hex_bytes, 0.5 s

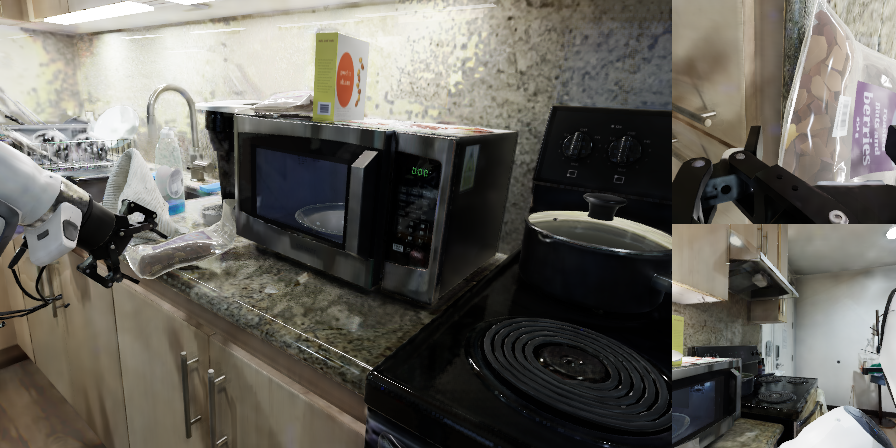R -326 306 721, 44 66 60, 39 -75 53, 88. Camera 336, 1 29 96, 100 -5 0

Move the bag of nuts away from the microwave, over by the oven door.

7EE83A8A37BA7308AD000
